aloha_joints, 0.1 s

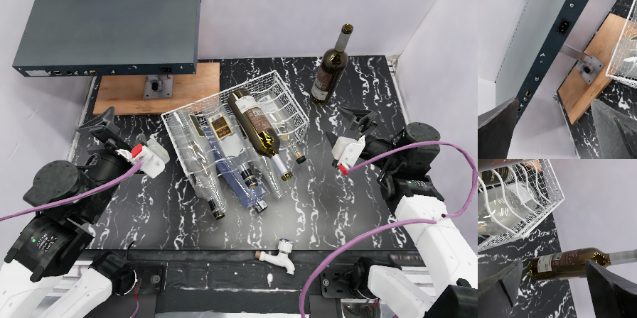R joints -7 66 33 16 -55 -73, 353 -228 218, 64 75 -17, 47 -21 86, 68. L joints -28 38 45 -12 -9 57, 276 227 327, 95 -30 -9, -23 -50 -84, 77. Camera -9 -7 789, 42 2 -91, 1 -100 -2
[-0.483, 0.661, 0.782, -0.214, -0.162, 0.992, 0.89, -0.120, 1.156, 0.582, 0.288, -0.962, -1.275, 0.78]

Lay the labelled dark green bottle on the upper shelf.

[-0.483, 0.661, 0.782, -0.214, -0.162, 0.992, 0.89, -0.107, 1.229, 0.751, 0.124, -0.789, -1.054, 0.78]
